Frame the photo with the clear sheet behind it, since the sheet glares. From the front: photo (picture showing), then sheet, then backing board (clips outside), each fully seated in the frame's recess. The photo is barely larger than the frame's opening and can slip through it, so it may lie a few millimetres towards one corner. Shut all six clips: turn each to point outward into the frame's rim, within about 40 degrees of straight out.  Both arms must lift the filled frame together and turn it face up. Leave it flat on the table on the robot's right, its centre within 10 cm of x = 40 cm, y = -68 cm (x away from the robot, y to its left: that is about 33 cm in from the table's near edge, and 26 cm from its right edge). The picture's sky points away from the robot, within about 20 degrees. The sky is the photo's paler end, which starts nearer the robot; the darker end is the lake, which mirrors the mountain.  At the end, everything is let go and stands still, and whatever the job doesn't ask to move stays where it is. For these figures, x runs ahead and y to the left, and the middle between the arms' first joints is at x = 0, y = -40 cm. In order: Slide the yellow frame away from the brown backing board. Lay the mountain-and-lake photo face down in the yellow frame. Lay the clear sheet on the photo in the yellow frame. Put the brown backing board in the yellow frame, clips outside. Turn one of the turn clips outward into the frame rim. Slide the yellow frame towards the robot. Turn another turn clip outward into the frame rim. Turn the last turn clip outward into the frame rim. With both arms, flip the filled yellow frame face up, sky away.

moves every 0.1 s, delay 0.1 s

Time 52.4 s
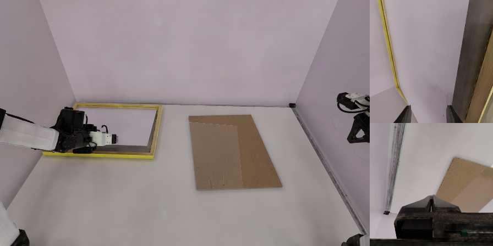C541 R622608364487595528408498461000 L424654409502566575500575434040

L506501478492492487500
L508505476491489481500
L511508474490488478500
L515509471490487476500
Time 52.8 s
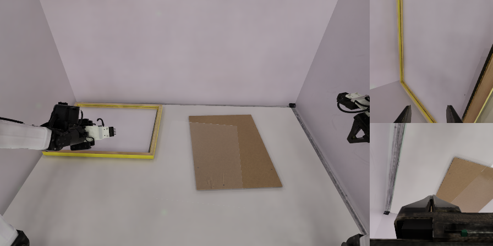C541 R622608364487595528408498461000 L424646407504563578513577437040

L517509469489486475500
L518511467489486475500
L520512466489487474500
L520514464488487474500
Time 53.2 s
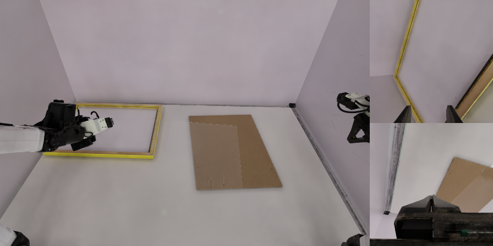C541 R622608364487595528408498461000 L426640403508561579539571442040

L521514464488487474500
L521514465487487475500
L521515465487487475500
L519517466486486475500
